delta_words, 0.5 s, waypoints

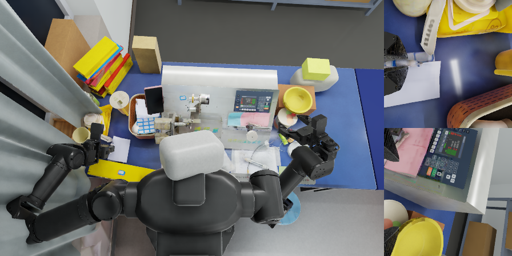R 439 1084 407, -31 58 75, 93 1 37, 92. L -410 1237 310, 6 93 37, 99 1 -17, 8. Camera 1297, 0 95 32, 100 0 0

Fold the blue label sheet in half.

L left 8 down 25 tipaway 0 close 8
